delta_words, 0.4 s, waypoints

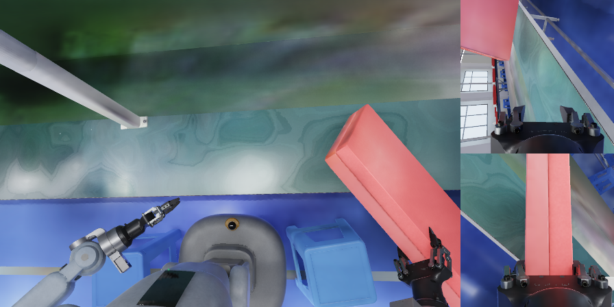R 327 729 -97, 24 72 65, 66 -61 43, 60. L -292 907 -30, 77 33 54, -27 94 -19, 57. Camera 1008, -13 98 13, 99 13 0

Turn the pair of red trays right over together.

R right 4 up 48 near 35 tipnear 11 cw 11 tipleft 15 close 43 L right 0 tipaway 0 open 1
